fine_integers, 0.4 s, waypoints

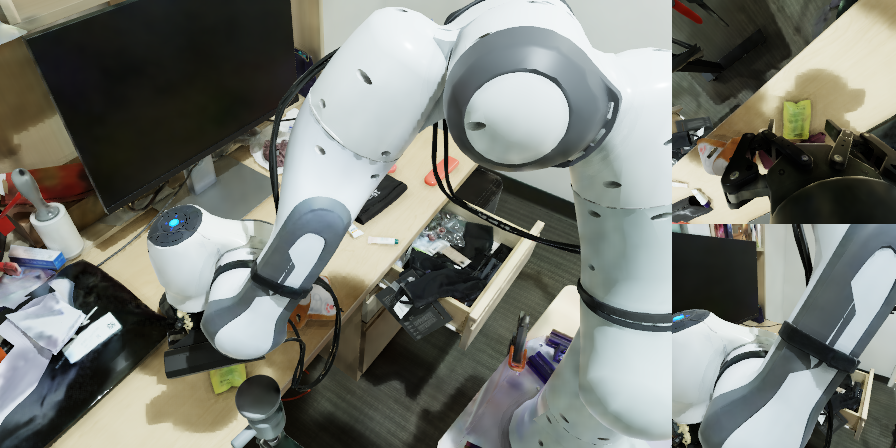R 472 275 58, 0 -2 -100, 53 85 -2, 88. Camera 44 445 830, 48 -50 -72, -72 -69 0
47175,27476,5841,8673,30184,-270,8756

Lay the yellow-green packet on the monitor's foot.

47152,27584,-478,8533,30156,-3,8758
